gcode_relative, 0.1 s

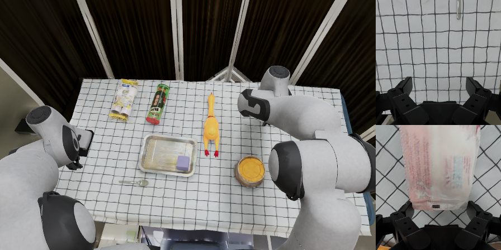R 614 -258 76, 0 0 -100, -73 -68 0, 82. L 376 464 150, 0 0 -100, -100 8 0, 85. Camera 50 30 1077, 46 2 -89, 4 -100 -1

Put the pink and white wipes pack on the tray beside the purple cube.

T1 G91 G1 X-4.2 Y16.3 Z11.7 A0.1 B0.0 C-1.2 S70.0
T2 G91 G1 X0.0 Y0.0 Z0.0 A0.0 B0.0 C0.0 S84.8
